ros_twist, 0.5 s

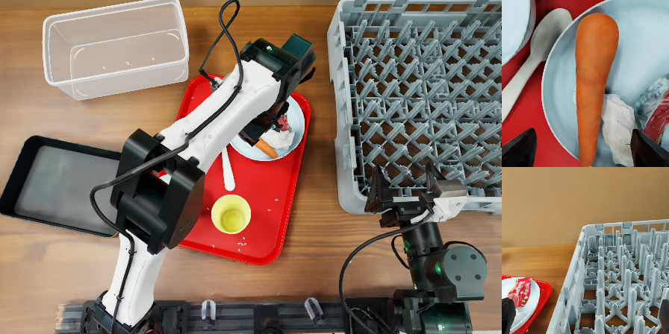R 244 -239 193, 100 8 -5, 8 -99 -11, 95. L 375 18 97, 10 15 -98, 74 -67 -3, 61. Camera 61 27 789, 31 0 -95, -1 -100 0

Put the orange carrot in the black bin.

right_twist: {linear: {x: 0.000, y: 0.000, z: 0.000}, angular: {x: 0.00, y: 0.00, z: 0.00}}
right_gripper: {position: 0.095}
left_twist: {linear: {x: 0.000, y: -0.002, z: 0.000}, angular: {x: 0.00, y: 0.00, z: 0.00}}
left_gripper: {position: 0.059}
